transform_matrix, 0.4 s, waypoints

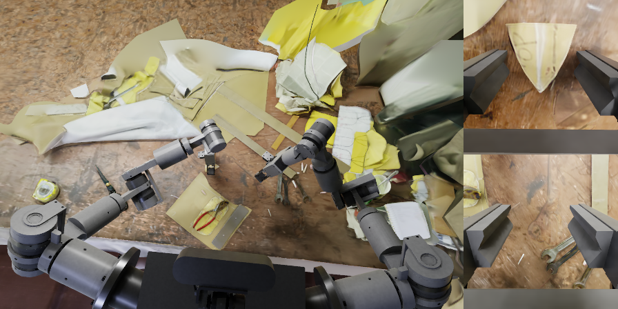R 398 -106 204, 19 24 -95, 79 -61 0, 51. L 477 109 13, 0 0 -100, 100 9 0, 59. Camera -42 -5 1257, 42 2 -91, 10 -100 2
right matrix: 0.579 0.794 0.187 0.398 0.756 -0.608 0.240 -0.106 0.304 0.002 -0.953 0.204; gripper: 0.051
left matrix: -0.087 0.996 -0.001 0.477 0.996 0.087 -0.002 0.109 -0.002 -0.001 -1.000 0.013; gripper: 0.059

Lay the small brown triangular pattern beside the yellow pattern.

right matrix: 0.578 0.796 0.182 0.398 0.760 -0.606 0.236 -0.103 0.298 0.002 -0.954 0.203; gripper: 0.052
left matrix: -0.080 0.997 -0.001 0.477 0.997 0.080 0.001 0.109 0.001 -0.001 -1.000 0.009; gripper: 0.061
